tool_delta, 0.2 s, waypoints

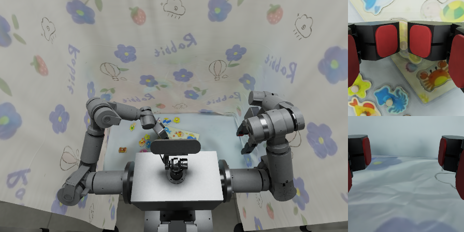R 416 1089 509, -1 100 2, -4 -2 100, 106. L -110 1226 628, 14 98 14, 59 3 -81, 2. Camera 1245, -2 83 55, 100 2 0

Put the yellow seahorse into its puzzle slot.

R500500500500500500500 L499501503500500499498
